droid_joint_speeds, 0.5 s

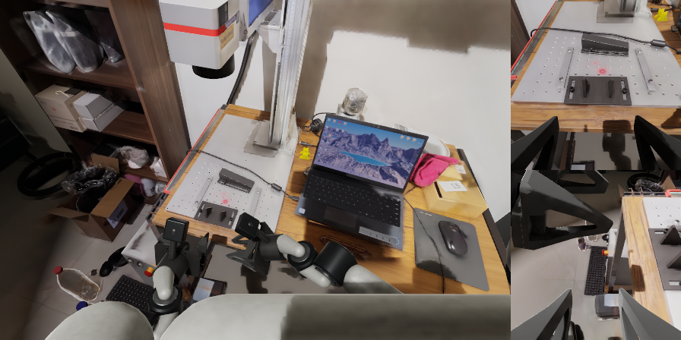R joints 14 36 -41 -123 -10 21 -34, 351 100 109, 21 84 -50, 97 -24 0, 39. L joints 55 41 11 -141 17 7 -3, 380 200 126, 91 -21 -35, -24 -97 -3, 63. Torso joints 720. Base. Camera 66 60 692, 69 -2 -73, 0 -100 2

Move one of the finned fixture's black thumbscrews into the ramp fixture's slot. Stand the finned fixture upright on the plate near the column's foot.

[0.00, 0.00, 0.00, 0.00, 0.00, 0.00, 0.00, 0.55, 0.00, 0.00, 0.00, 0.00, 0.00, 0.00, 0.00, 0.29, 0.000, 0.051, -0.003, -0.010]
